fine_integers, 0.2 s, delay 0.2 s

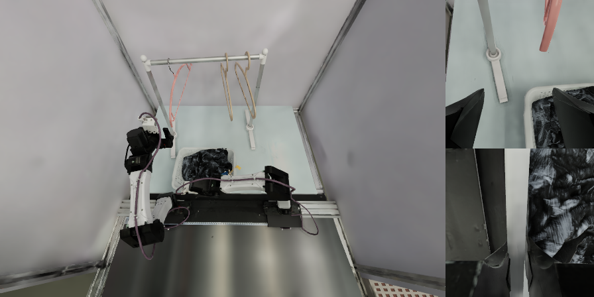R 83 109 70, 24 37 -90, 97 -1 25, 12. L 290 322 288, 92 -10 -38, -8 -99 7, 86. Camera -168 16 950, 51 1 -86, 1 -100 -1
8348,10874,6975,-20658,-21403,-6752,1209,28990,32195,28757,25304,-475,16822,8648

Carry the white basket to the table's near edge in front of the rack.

11092,10359,6379,-20675,-21327,-7424,0,29016,32179,28776,25304,-476,16822,8696
